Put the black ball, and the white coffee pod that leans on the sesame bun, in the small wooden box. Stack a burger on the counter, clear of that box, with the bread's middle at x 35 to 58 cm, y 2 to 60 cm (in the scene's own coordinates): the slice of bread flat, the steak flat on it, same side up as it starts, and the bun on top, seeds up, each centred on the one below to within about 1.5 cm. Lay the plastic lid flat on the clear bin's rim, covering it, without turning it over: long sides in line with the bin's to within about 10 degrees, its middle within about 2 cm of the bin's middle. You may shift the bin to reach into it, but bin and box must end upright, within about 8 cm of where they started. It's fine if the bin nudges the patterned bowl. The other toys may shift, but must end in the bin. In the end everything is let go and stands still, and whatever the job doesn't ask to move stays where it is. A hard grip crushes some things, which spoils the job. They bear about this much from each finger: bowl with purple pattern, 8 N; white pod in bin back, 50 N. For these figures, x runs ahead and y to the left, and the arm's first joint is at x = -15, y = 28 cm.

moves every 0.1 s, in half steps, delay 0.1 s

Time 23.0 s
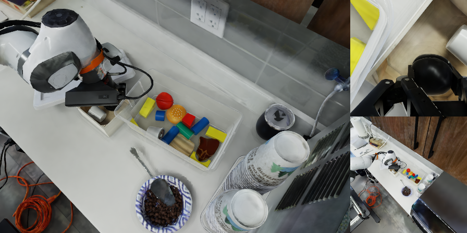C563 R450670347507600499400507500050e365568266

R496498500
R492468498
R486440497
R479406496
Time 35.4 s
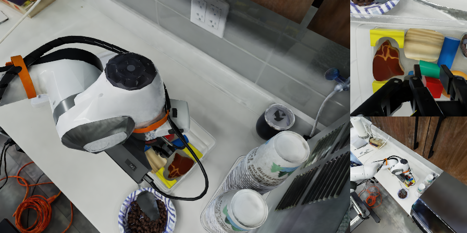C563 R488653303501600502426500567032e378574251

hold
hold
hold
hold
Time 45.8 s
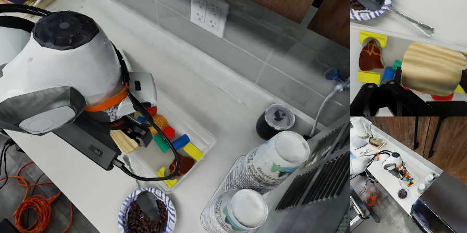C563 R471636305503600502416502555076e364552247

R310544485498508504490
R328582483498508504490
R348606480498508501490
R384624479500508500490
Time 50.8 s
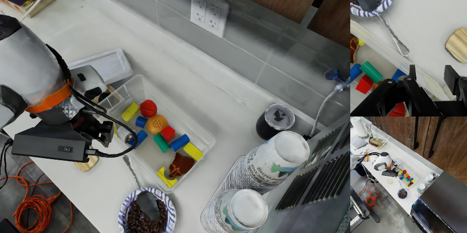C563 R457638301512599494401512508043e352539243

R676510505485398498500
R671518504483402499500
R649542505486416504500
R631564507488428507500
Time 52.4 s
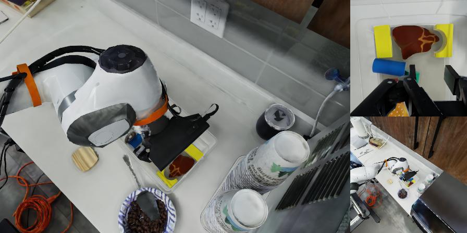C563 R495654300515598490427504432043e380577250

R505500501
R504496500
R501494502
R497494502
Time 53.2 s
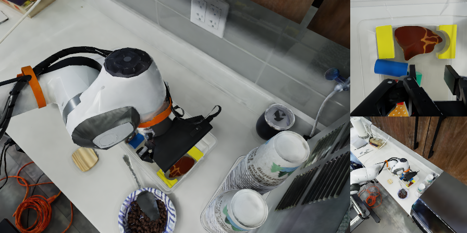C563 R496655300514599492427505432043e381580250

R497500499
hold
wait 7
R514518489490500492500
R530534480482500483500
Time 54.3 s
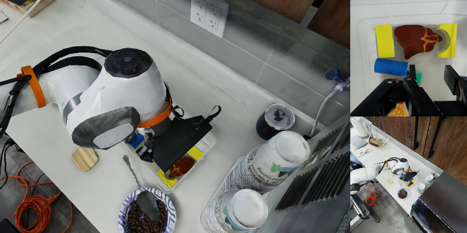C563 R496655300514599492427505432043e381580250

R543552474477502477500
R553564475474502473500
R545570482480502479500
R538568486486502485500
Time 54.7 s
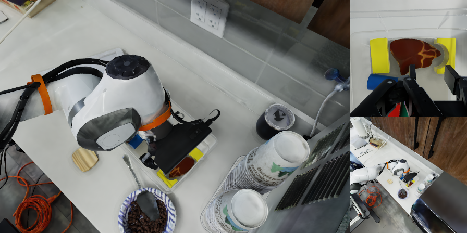C563 R499661295519597482428502431043e381582252

R533554492494502490500
R533542496497502490500
R532528502499502491500
R529520506499502491500
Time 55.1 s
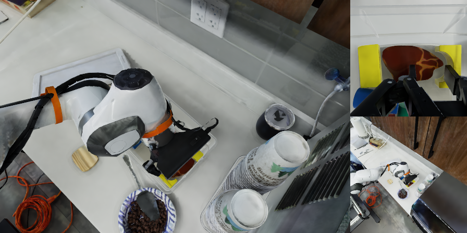C563 R500670293520596478428499431043e382588253

R526518505500502493500
R525516506500502493500
R522516505499502494500
R519516505
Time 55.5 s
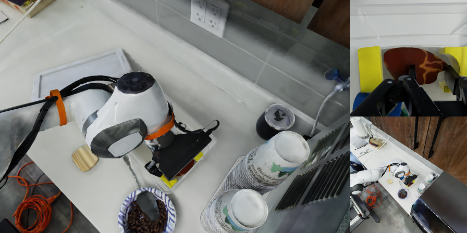C563 R501672293520596479428500431043e382591253

R516522504
R516528504
R509532504
R504542502
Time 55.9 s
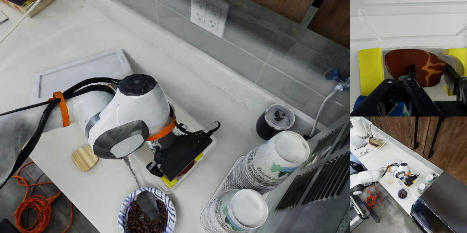C563 R502674293520596479427500431043e382593253

R491542508496500500500
R478540514491500505500
R466540521490500506500
R456540527489500509500e492532526
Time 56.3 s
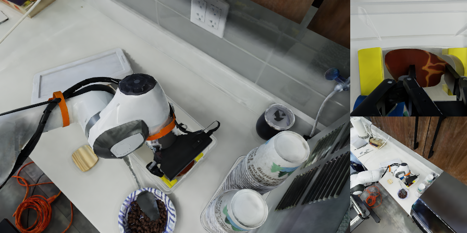C563 R501674294520596478428499431043e382593254

R454542533492500510500
R451542535495502510500
R451544535496504509500
R449544536499504510500
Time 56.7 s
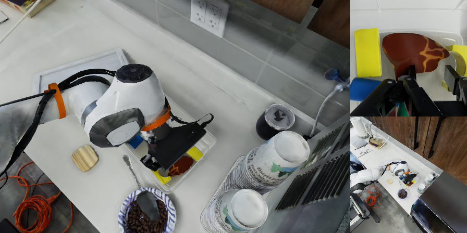C563 R497674297517595475429495430043e381593256

R449544536499506510500
R451540535502506511500
R463528525502506508500
R471520518501506506500
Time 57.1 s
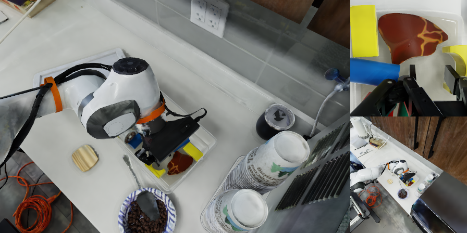C563 R492675301514596474429492430043e380593258

R478498511503506505500
R484476508503506505500
R490476506510524501500
R500478507516544500500
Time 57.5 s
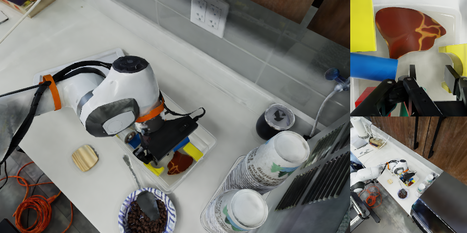C563 R490674302512596475428491431043e380593258

R511484507529578494500e513520483
R523492507540602489500e516506472
R532502506546622491500
R537508508550632493500
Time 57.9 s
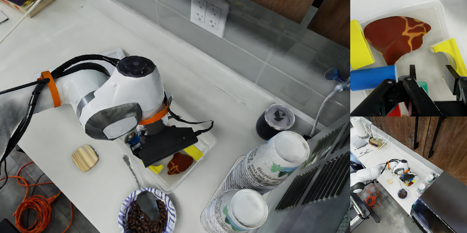C563 R490671302506599484408499460043e381593256

R537510510546628495513
R537512515541622498513
R528516516532598499529
R522516517527578498519
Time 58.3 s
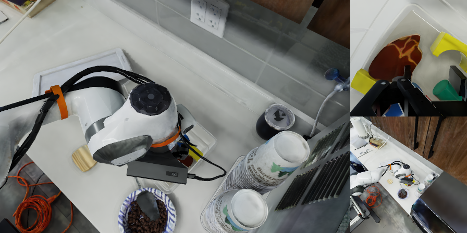C563 R495672302503600503402502521056e383593251

R514514515517550497518
R506508513511530498510
R501500509506516499500
R501494509506510499500
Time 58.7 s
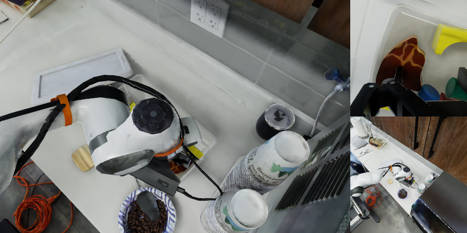C563 R497675303505599509410500544075e384592250

R501492506503508498500
R501494506503506498500
R501496502
hold
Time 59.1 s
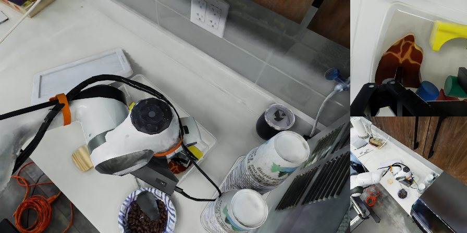C563 R497674304505599511412500547075e384591249

hold
hold
hold
hold
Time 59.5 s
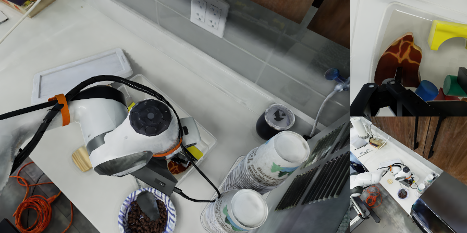C563 R497674304505599512412499548075e384589249

hold
R503496489494512501477
R502492480490524503477
R503492475490558506465
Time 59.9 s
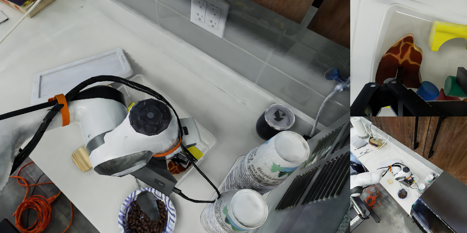C563 R497674304506599511414500550067e384589249

R507492470491586508475
R514492473493614504485
R516494481497630499495e494508520
R521498492501632495509
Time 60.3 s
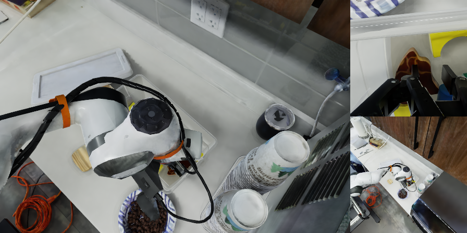C563 R498673298507600505444500583037e384589249

R527498498503628489508
R530504503502598485522
R529512508501570483515
R518520515500538488528
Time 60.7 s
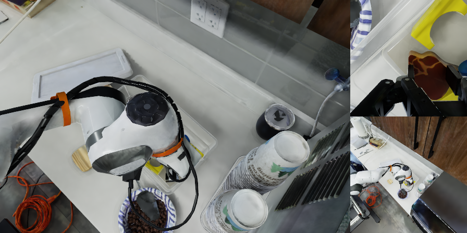C563 R502672296514599499501501600052e383589251

R508524516501520495518
R502524515502508499526
R501522513500502500521
R502516515500500500512
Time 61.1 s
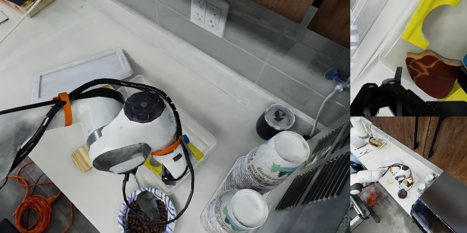C563 R503674296516599497513501599080e382590253

R504512514
R504510514
R505508516
R505508516
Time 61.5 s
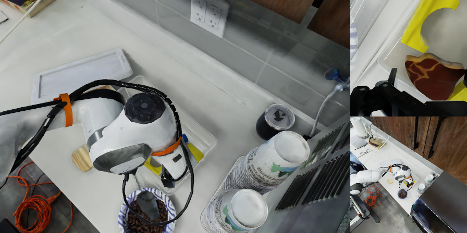C563 R503675296516599497514501599088e382591253

R505506516
R505500516
R506490513
R504486507
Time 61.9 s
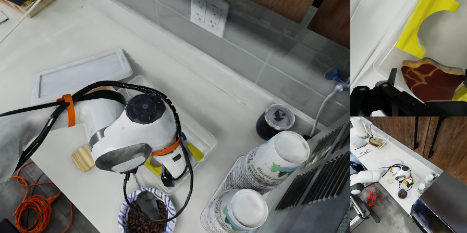C563 R503677297516599497514501599088e382593254

R504486502
R501490497
R500494496
R500500496
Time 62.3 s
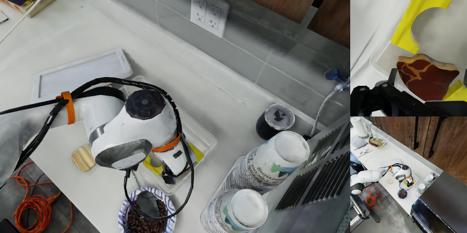C563 R504676298517599497514501599088e382594254

R498502497
hold
hold
hold
hold
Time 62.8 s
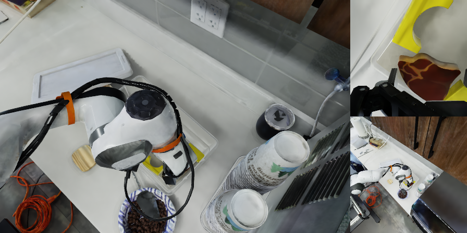C563 R504676298516599497513501599088e382594254

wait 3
R496502505
R494504509
R494510509
R494514506
R496518505
R499520505
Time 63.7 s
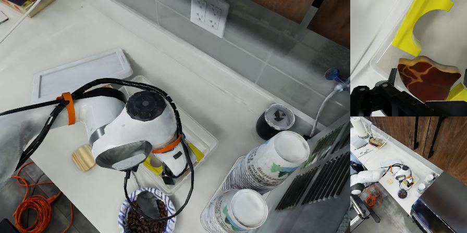C563 R503677298516599497513501599088e382595254

R500518507
R501516506
R502512508
R502512508
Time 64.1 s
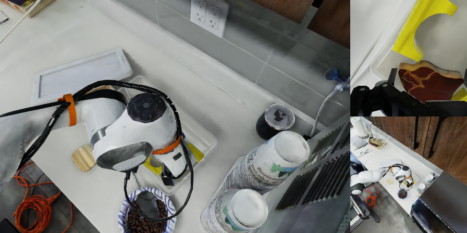C563 R502678298515599496513502599088e383595254

R502512508503500498460
R502512508503500498460
R503512505501500497460
R501518497499500498460
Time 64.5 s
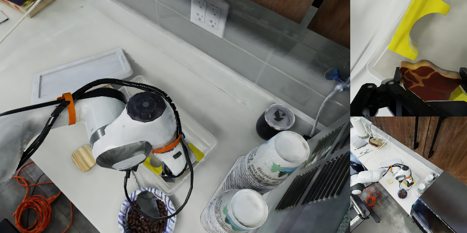C563 R503678299515599498513500599077e382595254

R501518497499500498460
R501518497499500498460
R501518497
R501518497
R501518497
R501518497
R501518497
R501518497
R501518497
R501518497
R501518497
R501518497
R501518497
R501518497
R500498500
R497478502
R491452508
R484428517
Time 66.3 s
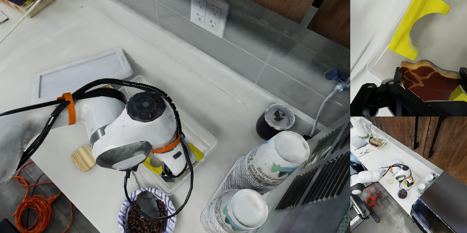C563 R503677299515599498513500599077e382594254

R466390532
R448364546
R427346554
R414340555495504503490
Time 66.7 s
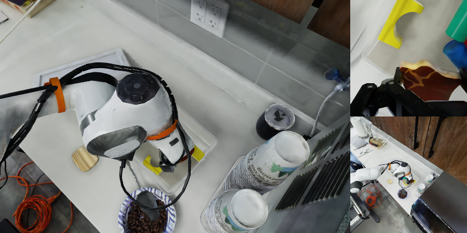C563 R501665305517598500511498599077e380587256

R399356538495506503490
R390376520492506502490
R382408495492508502490
R376432477492508502490
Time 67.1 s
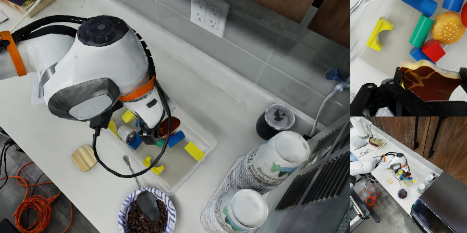C563 R490645316517599502510497599077e372571258

R371456461491506501490
R371470454495506499490
R363480448495506496490
R356484445495506496490
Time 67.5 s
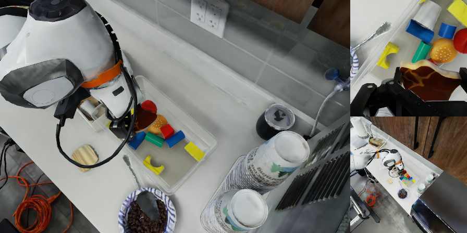C563 R474639316514599499511499599077e361554256

R344486443497506495490
R334484442497504495490
R331498442499504494490
R331512442500504493490
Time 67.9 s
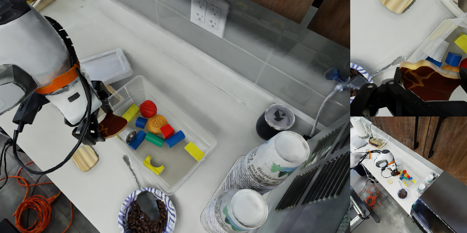C563 R454639311513599498512501599077e349541250

R353550447500504493490
R375582452501504495490
R416612462501504495490
R453628473500504493490
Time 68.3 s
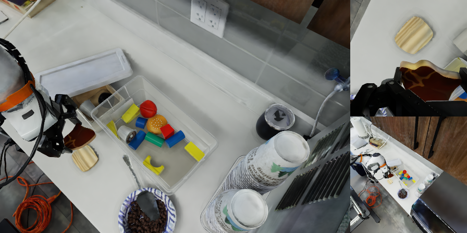C563 R434647306513599497512501599077e338533244

R481618484502504492490
R500604493500504493490
R509580499500502493490
R515560502500502493490
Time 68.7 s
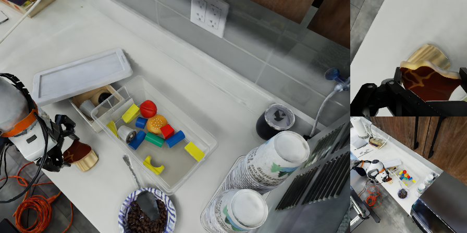C563 R427666303513599497512501599077e340535247

R516538504500502493490
R516524504502504492490
R516514504502504492490
R515508502501504495490
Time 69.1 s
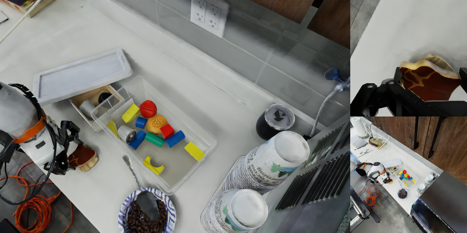C563 R427674303513599497512501599077e344538250

R514504501501504495490
R515500502501502495490
R515496502501504495490
R515494502501504495490
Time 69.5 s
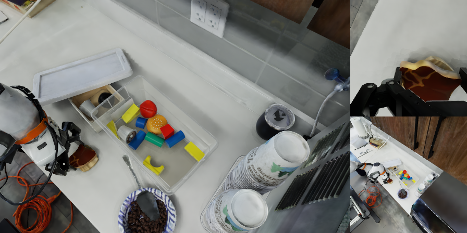C563 R427675303513599497512501599077e344538251

R515494502501504495490
R515494502501502495490
R515494502501502495490
R512496500
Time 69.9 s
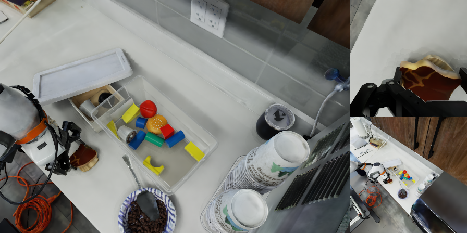C563 R428675303514599498513501599077e344538251

R509498499
R504498500
hold
hold
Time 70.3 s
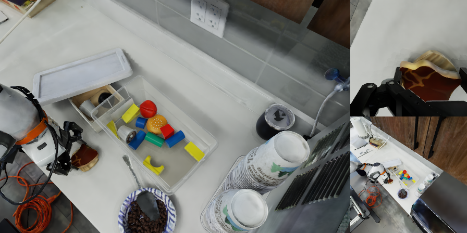C563 R429675303516599498513500599077e345538250

hold
R501500502500500500514
R500500500500500500511
R500500500500500500511
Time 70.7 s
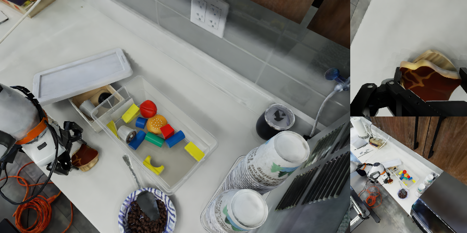C563 R429674303516599498513500599079e345538250

R500500500500500500507
R500472500
R500444500
R504402502500498500500
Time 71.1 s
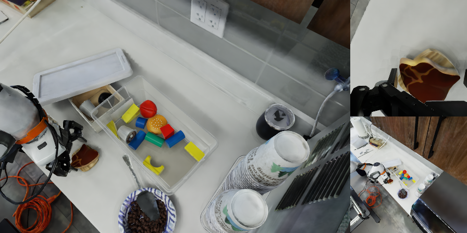C563 R430674304517599498513500599088e344538250

R503368501498494501500
R523346507497484502468
R541338517497472502468
R575366531498458501470
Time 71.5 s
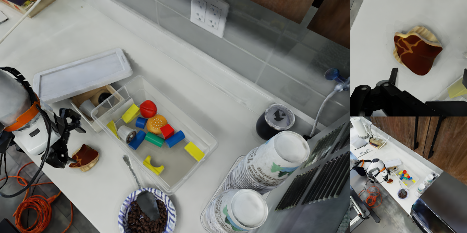C563 R435657306519598499510499599081e341534246

R601396546498448501480
R617442557498440504490
R629478569499436505500
R631504577499438505500
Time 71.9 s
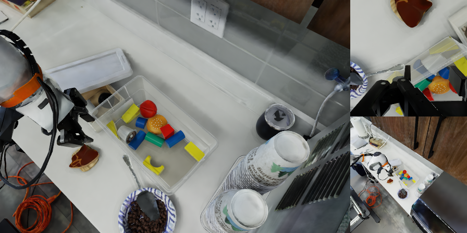C563 R450639311522597503487500599055e343535245

R631514580499440505500
R621518576500444504500
R611514575501448506500
R598522569501452506500
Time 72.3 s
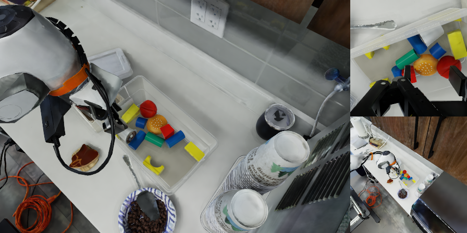C563 R468639319522597507460502592055e356546251

R589530565501456506500
R570554558504462507500
R556574553504468507500
R535576542503478510500
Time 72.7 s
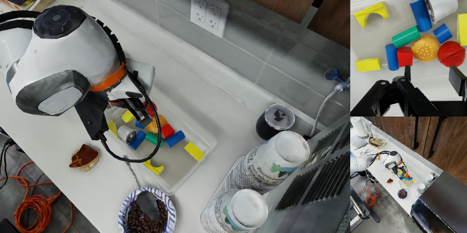C563 R481644324521597510444504583055e367560255

R516570535503484510500
R504542530504488507500
R495516526504490507500
R492498521506492506500
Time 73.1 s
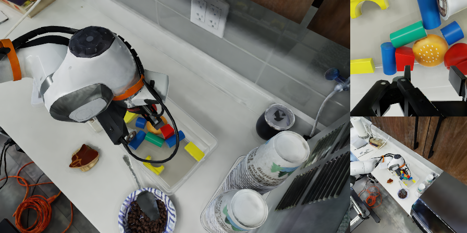C563 R486654327519598510440503580055e372570258

R488492519506492506500
R486494516504492507500
R484498517504492507500
R487500513503494505500
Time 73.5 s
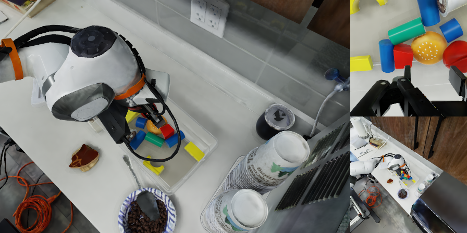C563 R486654328518598511439502579055e373571258

R491500508
R495502503
hold
hold
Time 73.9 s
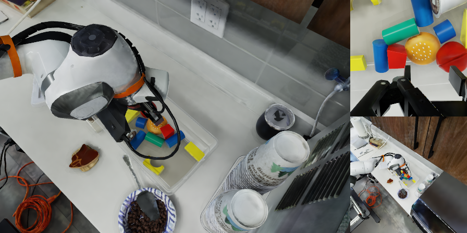C563 R485654329516598513437500578055e373571258

hold
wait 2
R504510502499502503472
R508520505498502504472
R512528509496502505474
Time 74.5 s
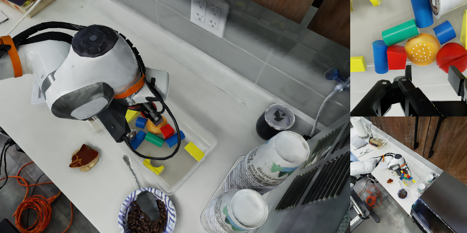C563 R484654329515598513437500578048e373572258

R516532511496502505484
R520534514498502504494
R520534514497502502500
R519540512
